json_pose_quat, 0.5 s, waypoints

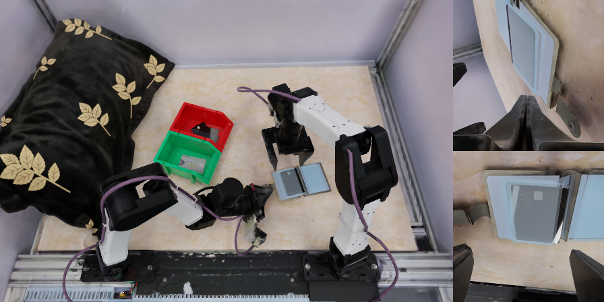R 287 -180 88, 0 2 -100, 19 -98 -2, 77. L 210 -124 46, 20 -88 -43, -10 41 -91, 0. Camera -161 -34 953, 49 4 -87, 0 -100 -4
{"right": {"position": [0.287, -0.180, 0.088], "rotation": [0.009, -0.995, -0.097, -0.001], "gripper": 0.077}, "left": {"position": [0.210, -0.124, 0.046], "rotation": [0.058, -0.097, 0.839, -0.533], "gripper": 0.000}}

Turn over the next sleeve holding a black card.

{"right": {"position": [0.271, -0.200, 0.060], "rotation": [0.001, -0.995, -0.094, 0.008]}, "left": {"rotation": [0.058, -0.096, 0.839, -0.533]}}
